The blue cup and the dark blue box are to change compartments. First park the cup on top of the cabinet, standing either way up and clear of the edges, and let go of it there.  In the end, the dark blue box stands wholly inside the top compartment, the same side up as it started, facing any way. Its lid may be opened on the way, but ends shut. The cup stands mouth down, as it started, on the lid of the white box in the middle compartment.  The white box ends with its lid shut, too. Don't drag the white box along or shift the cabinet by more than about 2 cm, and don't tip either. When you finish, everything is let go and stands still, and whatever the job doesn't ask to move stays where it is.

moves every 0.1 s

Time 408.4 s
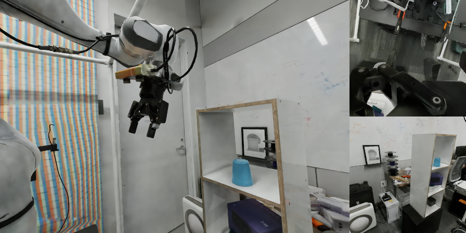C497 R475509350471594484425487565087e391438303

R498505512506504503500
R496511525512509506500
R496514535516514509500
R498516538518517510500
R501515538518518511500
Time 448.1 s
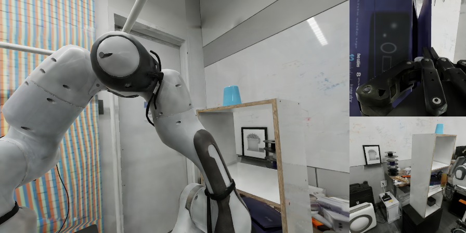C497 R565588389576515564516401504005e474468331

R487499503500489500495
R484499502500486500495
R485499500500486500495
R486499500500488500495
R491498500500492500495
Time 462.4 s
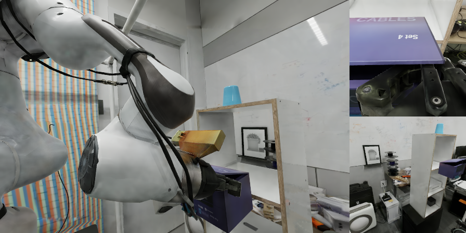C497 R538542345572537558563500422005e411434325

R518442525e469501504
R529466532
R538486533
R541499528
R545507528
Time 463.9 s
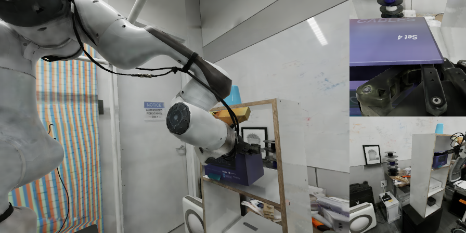C497 R567530376571538559564501423005e432438327

R530509514
R526509512
R524509511
R522507510
R519505507
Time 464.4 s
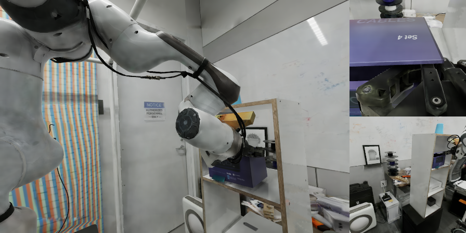C497 R572533379571538559564501423005e438440327

R517505506
R515506505
R514508505
R513508505
R512507505
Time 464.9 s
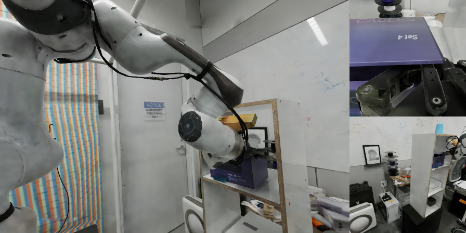C497 R573535380572537559563501422005e440441327

R512506505
R511505504
R510504504
R510504504
R510504504
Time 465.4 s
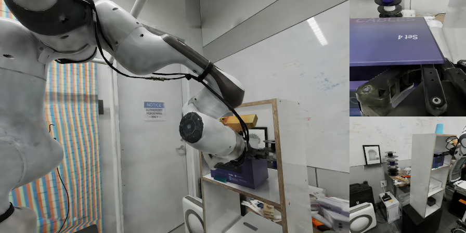C497 R574535381572537559563501422005e441441327

R509504503
R507503502
R504502500
R502500499
R500499498
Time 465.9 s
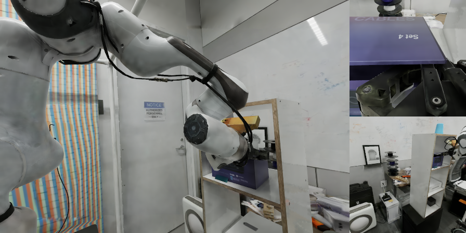C497 R576537382572538559563501423005e444442327

R499499498
R499499497
R499499498
R499499498
R498499499
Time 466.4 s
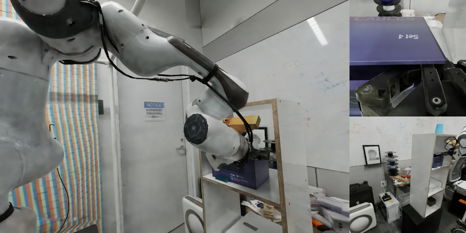C497 R576537381572538559563500422005e444442327

R498499499
R498499500
R498499500
R498499500500500500521
R498499500500500500521
R498499500500500500519
R498500500500500500510
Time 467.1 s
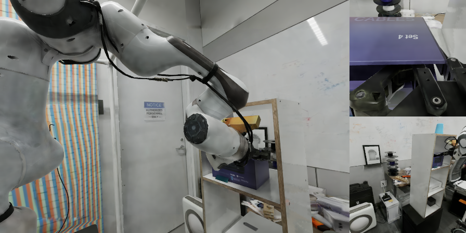C497 R576536381572538559563500422025e444442327

R498500500
R498500500
R498500500
R498500500
R498500500
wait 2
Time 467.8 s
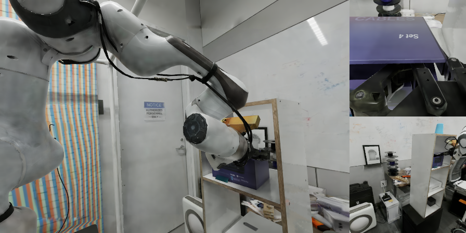C497 R576536381572538558563500422026e444442327

hold
R494497496
R488494491
R483491486
R479489484
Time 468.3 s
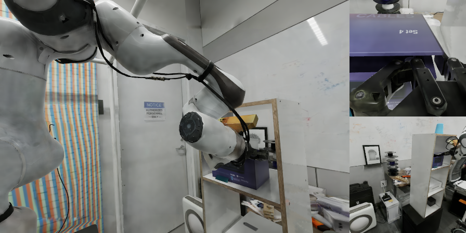C497 R573536379572538557562499422026e440441327

R475487482
R471486482
R467483482502498500500
R464481482502498500500
R468471492503498500500
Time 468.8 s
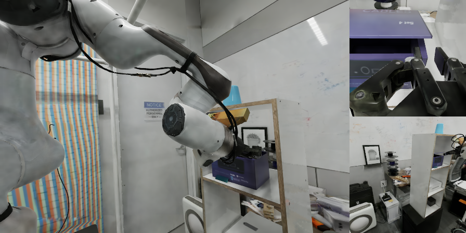C497 R565532372573539556562498421026e430437327

R473462503503498500500
R485459517504496499500
R494462528505495498500
R506479536506494497500
R516494540507494496500
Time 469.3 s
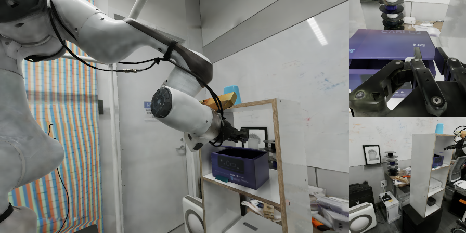C497 R559518377573534560564498423026e419435328

R521511534507495496500
R524524526506496496500
R522524516504497498500
R519525510503498499500
R516520506
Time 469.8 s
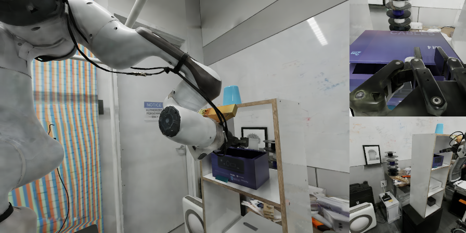C497 R561525384571530564567500425026e427436328

R514517504
R513514503
R513512502
R512511502
R512510502
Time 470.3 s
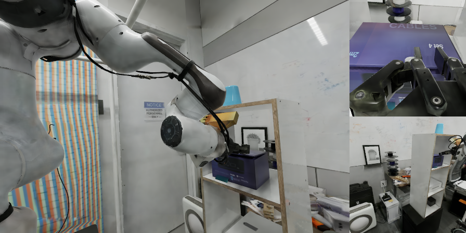C497 R562530384571530564567500425026e431437328

R512507502
R511508502
R511508502
R511508501
R511506501
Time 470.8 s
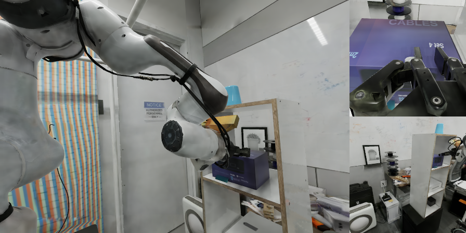C497 R562532385571529564567500426026e432438327

R510505501
R510505501
R510505501
R510505501
R510505501
R509505501
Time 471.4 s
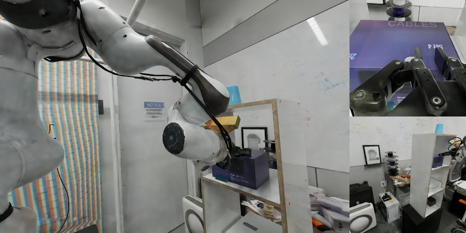C497 R563532385571528564567500426026e433438327

R507505501
R504505501
R501505500
R499505500
R497505500
